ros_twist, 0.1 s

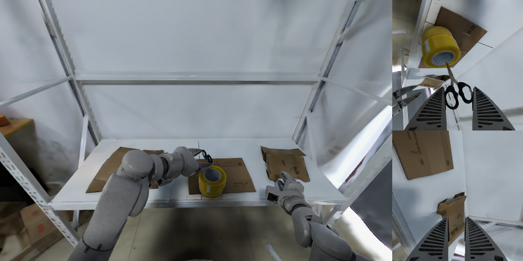R 542 -380 99, 89 -27 -36, 35 -10 93, 37. L 533 -16 224, 67 -57 -48, 74 58 35, 64. Base. Camera 42 25 673, 84 -1 -54, -1 -100 1

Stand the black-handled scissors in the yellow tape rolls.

right_twist: {linear: {x: 0.000, y: 0.000, z: 0.000}, angular: {x: 0.00, y: 0.00, z: 0.00}}
right_gripper: {position: 0.038}
left_twist: {linear: {x: -0.008, y: -0.064, z: -0.056}, angular: {x: -0.13, y: 0.03, z: -0.04}}
left_gripper: {position: 0.023}
cmd_vel: {linear: {x: 0.000, y: 0.000}, angular: {z: 0.00}}
